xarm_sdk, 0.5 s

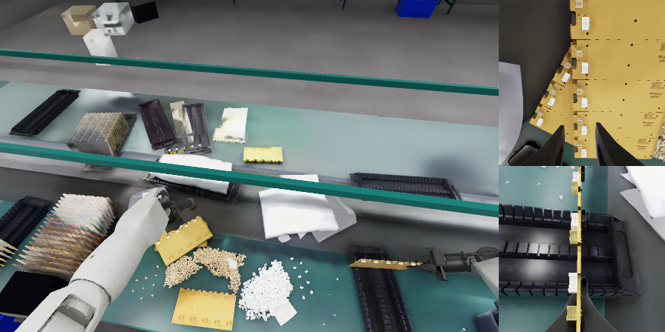R 449 -485 105, 13 79 -61, 99 -6 14, 2. L 613 356 89, 12 4 -99, -80 -58 -12, 26. Base. Camera 158 60 965, 66 0 -76, 0 -100 0
right.set_servo_cartesian([449.5, -484.6, 104.9, 167.2, -51.6, 96.7])
right.set_gripper_position(22)
left.set_servo_cartesian([613.0, 356.0, 88.7, -173.3, -2.2, -54.3])
left.set_gripper_position(243)
base.move(0.0, 0.0, 0.0)

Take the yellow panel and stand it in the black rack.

right.set_servo_cartesian([446.7, -485.2, 101.3, 167.0, -51.7, 97.0])
right.set_gripper_position(0)
left.set_servo_cartesian([613.1, 355.8, 88.9, -173.2, -2.2, -54.2])
left.set_gripper_position(256)
